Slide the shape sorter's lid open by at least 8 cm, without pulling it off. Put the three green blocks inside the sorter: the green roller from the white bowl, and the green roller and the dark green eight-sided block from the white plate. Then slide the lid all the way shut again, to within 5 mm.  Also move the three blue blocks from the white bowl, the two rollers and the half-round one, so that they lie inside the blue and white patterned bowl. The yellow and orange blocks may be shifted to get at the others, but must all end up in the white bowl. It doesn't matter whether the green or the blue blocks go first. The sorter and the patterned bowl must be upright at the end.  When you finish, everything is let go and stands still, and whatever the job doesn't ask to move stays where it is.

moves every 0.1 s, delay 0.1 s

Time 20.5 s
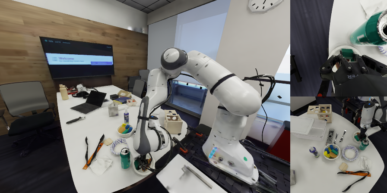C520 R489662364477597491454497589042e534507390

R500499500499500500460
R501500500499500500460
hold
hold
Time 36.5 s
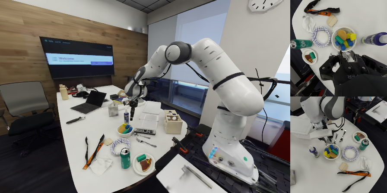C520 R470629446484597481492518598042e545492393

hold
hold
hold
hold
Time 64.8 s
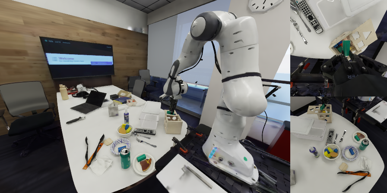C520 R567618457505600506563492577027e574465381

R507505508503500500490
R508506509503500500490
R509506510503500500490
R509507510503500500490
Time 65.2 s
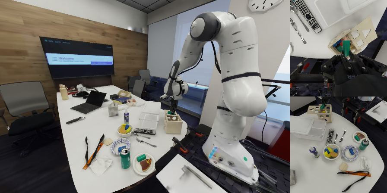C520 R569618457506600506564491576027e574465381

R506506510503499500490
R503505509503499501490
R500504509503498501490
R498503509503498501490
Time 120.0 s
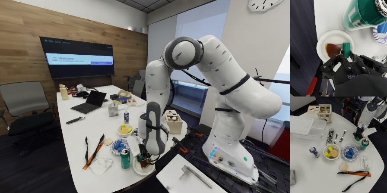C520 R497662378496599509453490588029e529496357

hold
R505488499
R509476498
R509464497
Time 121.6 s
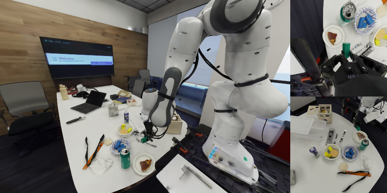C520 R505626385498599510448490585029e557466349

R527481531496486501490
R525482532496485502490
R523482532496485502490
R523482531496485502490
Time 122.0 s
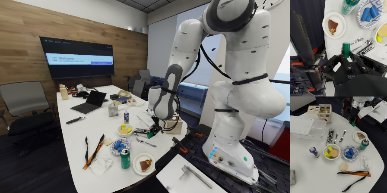C520 R516625396500600508438494578029e562464356

R521482531497485502490
R519482531497485503490
R518482533497485503490
R517483535497485502490
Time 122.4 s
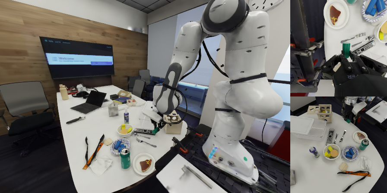C520 R526624408502600506427497568029e566463363

R518483537497485502490
R518484538498485502490
R518486539498485502490
R519487540499485501490
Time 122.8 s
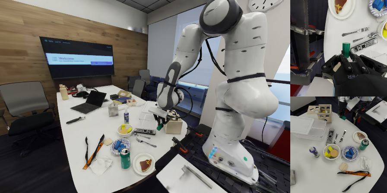C520 R534624417503600504420500559029e568463368

R519487540499485501490
R520487540499485501490
R520487541499485501490
R521488542499485500490
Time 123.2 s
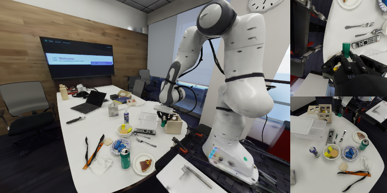C520 R542623427503600503412502548029e571463373

R521488542499485500490
R522489543499485500490
R523490544499485500490
R523490545499485500490
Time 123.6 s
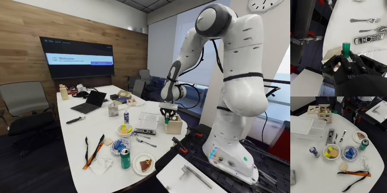C520 R551622437504600501407504537029e574463377

R523490545500485500490
R523491545500485499490
R523491545500485499490
R522491543500486499490
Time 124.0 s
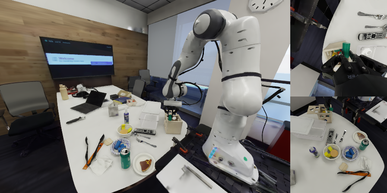C520 R560621447505600500403505524029e576464381

R515492535500489500490
R513492532500490500490
R511492529500491500490
R510492528500491501490
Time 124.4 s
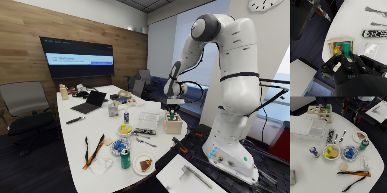C520 R566621455507600500401507515029e577466385

R509492527500492501490
R509493524501494501490
R507494520501495501490
R506496517502496501490
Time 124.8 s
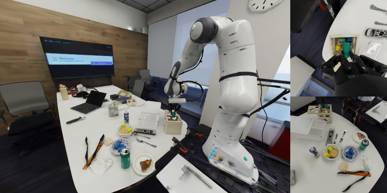C520 R569621460507600499401507509029e578467388

R505496516502497501490
R505496517502497501490
R505496518502497501490
R503494517503498502490
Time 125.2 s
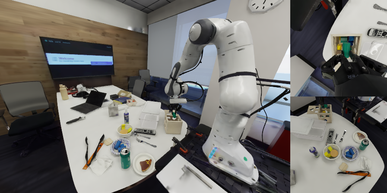C520 R572623461508600499401508507029e578468390

R501493516503498502490
R499492515503498502490
R498491514503498502490
R497491514503498502490
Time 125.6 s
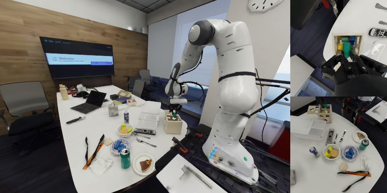C520 R573623461508600498401508506029e578468391

R498491514503499502490
R499492512503499502490
R500493508
R500495503
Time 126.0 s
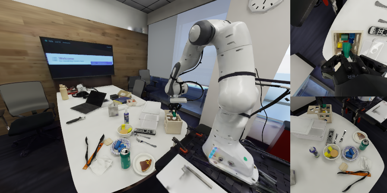C520 R572622464507600500400507506029e578468391

R499496500
R498497498
R499497497
R500498497
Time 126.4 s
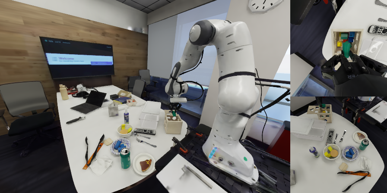C520 R572621465506600501400506505029e579468391

R501499497
R502500496
R502500496
R502500497
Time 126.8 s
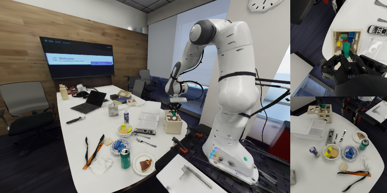C520 R572621465506600501400506505029e579468391

hold
hold
hold
hold
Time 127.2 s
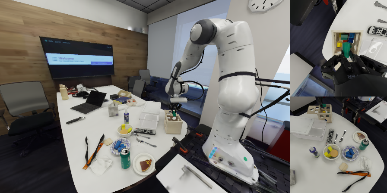C520 R572621464506600501400506505029e579468391

hold
R501514506
R501529511
R500543510
R499553509
R497546509
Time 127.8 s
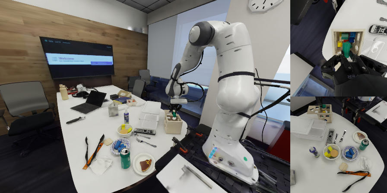C520 R573625465506600502400506506029e579470394

R496544510
R495540511
R495534511
R496532510
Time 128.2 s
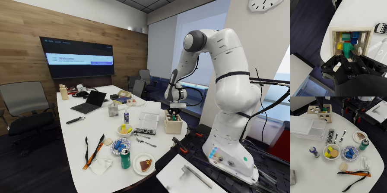C520 R573635465507600502400507506029e576476401

R497530509
R496528508
R496526507
R496524507
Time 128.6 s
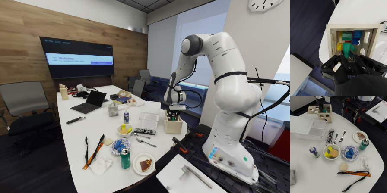C520 R573641466507600502400507506029e575480405

R496521506
R497516502499500501514
R497511499498500501509
R497509499498500501509
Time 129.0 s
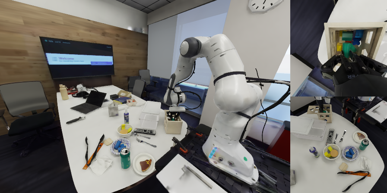C520 R573643466507600502400507506032e574482407

R497508499
R497508499
R497508499
R497508499
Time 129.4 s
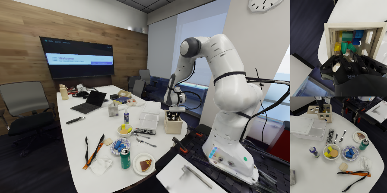C520 R573643466507600502400507506038e574483407

R497508499
R498508500
R498507501
R499505502
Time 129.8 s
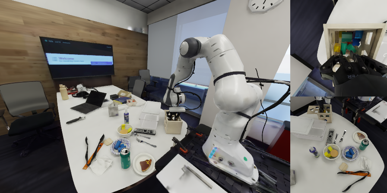C520 R573645466506600501400506506038e574483407

R499503502
hold
hold
hold
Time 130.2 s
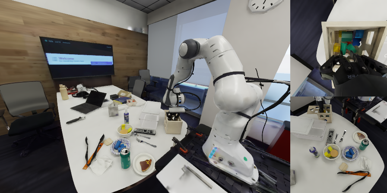C520 R573646466506600500400506506038e574484408

hold
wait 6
R501484495
R501470491
R501449491
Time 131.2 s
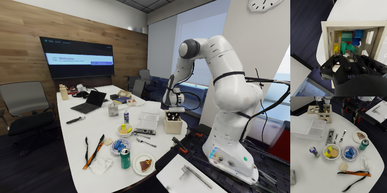C520 R572645467506600500400506506038e574483407

R501432491
R502434503
R503443513
R506464525500500500461
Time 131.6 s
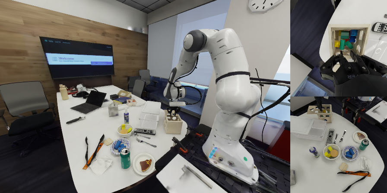C520 R572630469505600500400505505038e576475400

R508483535500500500461
R509496543500500500464
R511504549500499499473
R510508551499499500482
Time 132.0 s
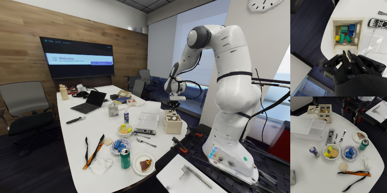C520 R574622477502600500400502506013e580472398

R508511552499499500491
R506512552
R505512553500499501500
R504512553
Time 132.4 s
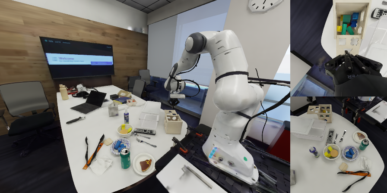C520 R577622491502600500400502505000e581478404

R505512553500499502500
R505510552
R506509551
R504519543
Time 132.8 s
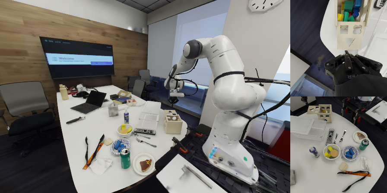C520 R580622506500600500400500505000e582485412

R502531535501500500500
R499541523
R498548514
R499543504
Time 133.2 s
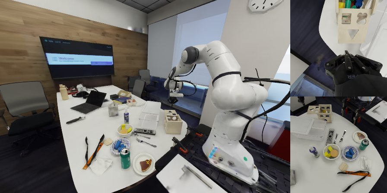C520 R581628512499600499400499505000e583492417

R500536498
R500521495503500499500
R500507493503500499500
R500499487503500499500
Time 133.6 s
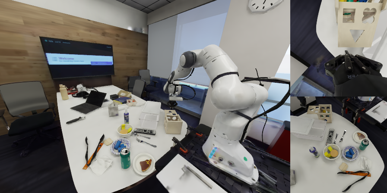C520 R580637510499600498400499505000e582497420

R500496482
R497495472
R495494465
R493494458
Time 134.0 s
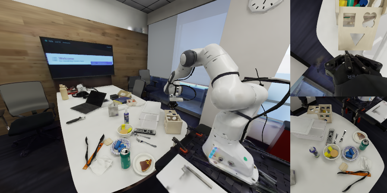C520 R580637507499600498400499505000e582495419

R492494454502501499500
R491494451
R491494450
R494494462
